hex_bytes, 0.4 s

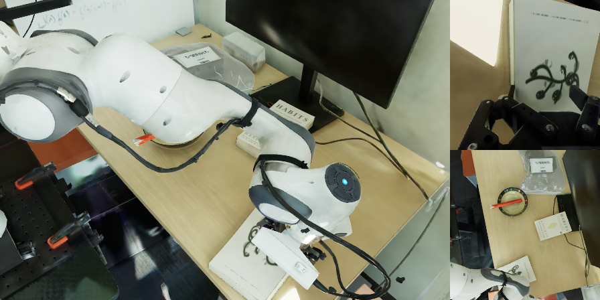R 126 812 442, -20 97 16, -75 -26 61, 88. Camera 861, 0 73 69, 100 0 0

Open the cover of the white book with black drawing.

7FA8D16D2800800800006
